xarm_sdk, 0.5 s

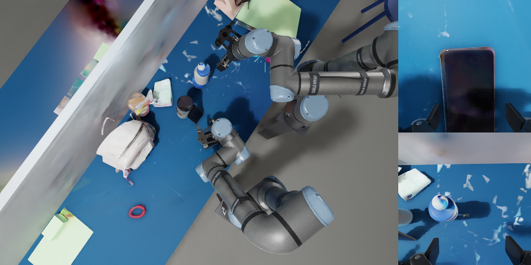R 438 -211 299, 34 0 -94, 0 -100 0, 88. L 285 44 32, 2 0 -100, 84 -54 2, 87. Camera 268 218 1452, 7 -9 -99, -82 -57 0
right.set_servo_cartesian([438.0, -211.1, 298.7, 179.8, -20.1, 0.2])
right.set_gripper_position(850)
left.set_servo_cartesian([285.4, 44.2, 31.9, 179.1, -0.5, 57.2])
left.set_gripper_position(847)

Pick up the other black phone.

right.set_servo_cartesian([438.3, -210.9, 298.7, 179.9, -20.1, 0.2])
left.set_servo_cartesian([281.4, 45.0, 32.2, 180.0, 0.2, 59.3])
